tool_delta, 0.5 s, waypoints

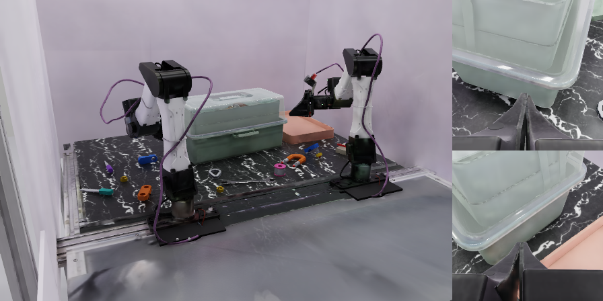R 272 447 1555, -97 10 23, 23 -1 97, 0. L -175 449 1313, 67 10 74, 74 1 -67, 0. Camera 583, 0 37 93, 100 0 0

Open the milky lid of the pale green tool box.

R505496501503502500500 L507499501497502500500
